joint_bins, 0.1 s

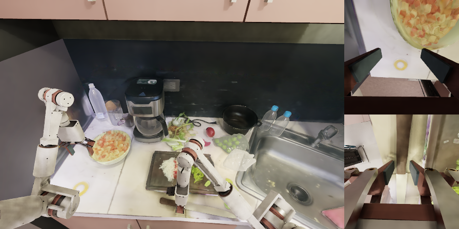R joints 133 -99 -133 -95 29 129 -25, 348 -33 170, 1 0 -100, 99 -13 0, 34. L joints -119 -87 102 -115 -13 143 -19, 517 412 271, 0 2 -100, 1 -100 -2, 78. Torso joints 601. Base. Camera 112 1 843, 77 0 -64, 1 -100 0

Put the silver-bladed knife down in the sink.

128 128 128 128 128 128 128 31 128 128 128 128 128 128 128 255 128 128 128 128
